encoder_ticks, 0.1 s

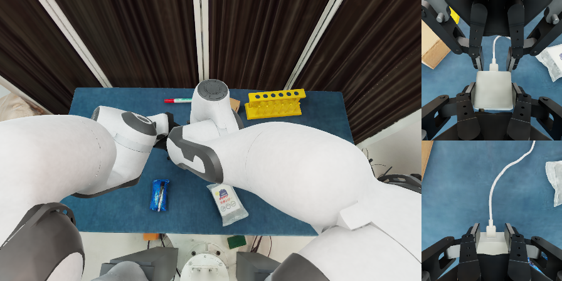R joints 22 16 8 -130 8 148 58, 466 39 111, -2 12 -99, -99 -17 0, 36. L joints -22 11 12 -142 -78 139 93, 460 85 104, 11 -64 -76, -98 -18 0, 48. Camera 178 -14 879, 36 2 -93, 6 -100 0
2293,2231,2144,570,2142,3732,2711,36,1799,2172,2189,429,1164,3631,3106,48

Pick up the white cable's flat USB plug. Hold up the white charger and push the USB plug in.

2292,2217,2144,570,2143,3718,2710,35,1800,2198,2188,435,1141,3631,3134,8
